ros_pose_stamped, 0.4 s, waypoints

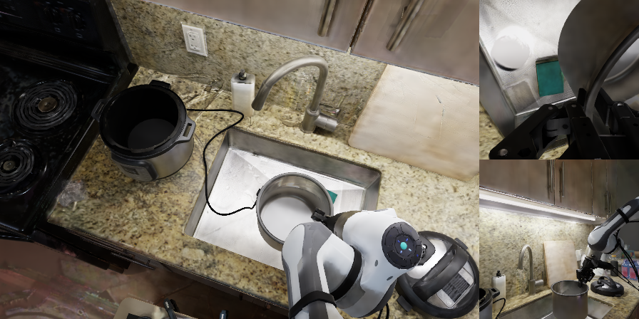R 420 -169 277, 32 18 -93, 24 94 26, 11. Camera 147 -18 1105, 43 11 -90, 25 -97 0
pose: {position: {x: 0.4198, y: -0.1693, z: 0.2765}, orientation: {x: 0.138, y: 0.973, z: 0.112, w: 0.147}}
gripper: {position: 0.0105}

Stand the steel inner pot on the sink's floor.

pose: {position: {x: 0.4181, y: -0.1618, z: 0.1699}, orientation: {x: 0.145, y: 0.970, z: 0.127, w: 0.151}}
gripper: {position: 0.0000}
